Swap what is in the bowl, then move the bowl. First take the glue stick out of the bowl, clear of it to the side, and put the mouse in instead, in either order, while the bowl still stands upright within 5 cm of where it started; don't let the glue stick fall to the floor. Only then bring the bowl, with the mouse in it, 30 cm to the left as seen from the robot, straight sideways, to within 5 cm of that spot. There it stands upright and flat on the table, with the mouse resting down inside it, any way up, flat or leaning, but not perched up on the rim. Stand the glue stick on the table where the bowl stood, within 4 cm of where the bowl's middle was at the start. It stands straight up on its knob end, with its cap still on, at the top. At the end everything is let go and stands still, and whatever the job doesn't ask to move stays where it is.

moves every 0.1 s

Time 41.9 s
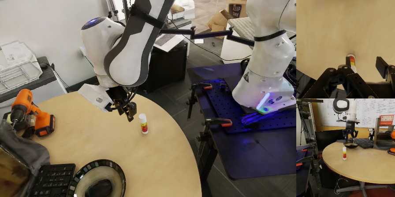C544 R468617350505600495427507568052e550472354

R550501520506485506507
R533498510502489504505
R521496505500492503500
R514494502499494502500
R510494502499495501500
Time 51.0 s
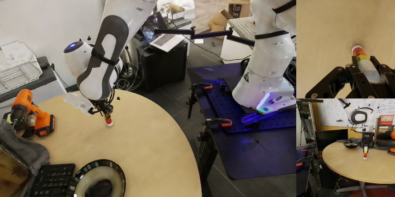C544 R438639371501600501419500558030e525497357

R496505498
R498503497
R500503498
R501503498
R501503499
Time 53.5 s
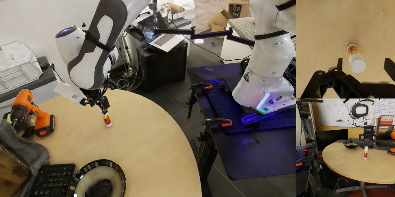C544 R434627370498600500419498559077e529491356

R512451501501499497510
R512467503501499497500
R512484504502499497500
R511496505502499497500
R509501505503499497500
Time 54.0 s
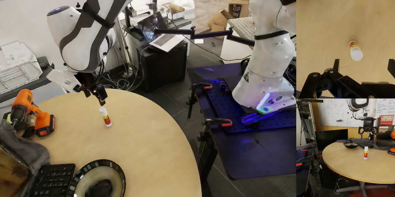C544 R435613370498600498419500559088e535483357

R507502505503498497500
R506501504503498498500
R505501504502498498500
R504500504
R503500502
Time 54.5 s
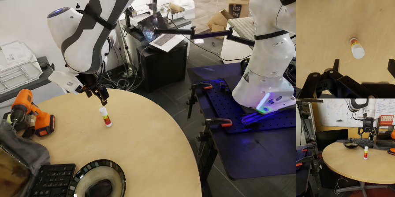C544 R437614370500600500419500558088e535483357

R502499502
hold
hold
hold
hold
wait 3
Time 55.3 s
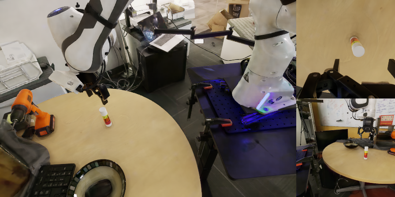C544 R437614371500600500419500558088e535483358

hold
hold
R499501498
R499501498
hold
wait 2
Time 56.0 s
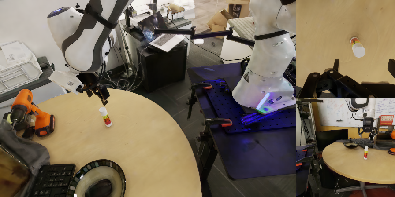C544 R437614371500600500419500558088e535483358

hold
hold
hold
hold
hold
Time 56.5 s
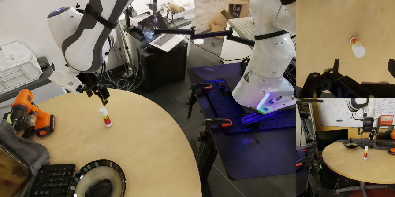C544 R437614371500600500419500558088e535483358

hold
hold
hold
hold
hold
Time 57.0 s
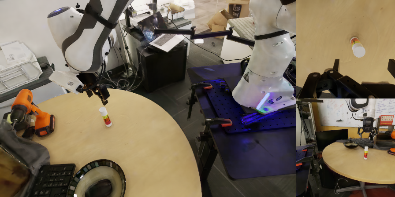C544 R437614371500600500419500558088e535483358

done
